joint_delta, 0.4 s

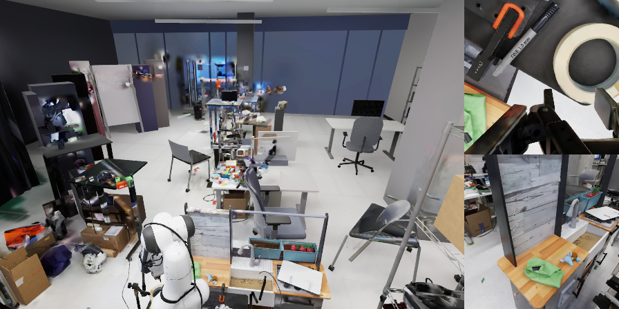R joints 36 -2 4 -160 -1 159 5, 290 241 427, 0 0 -100, -57 82 0, 45. Camera -661 -335 1710, 91 15 -40, 16 -99 0

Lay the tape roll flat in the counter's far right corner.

R498628490511461619477501
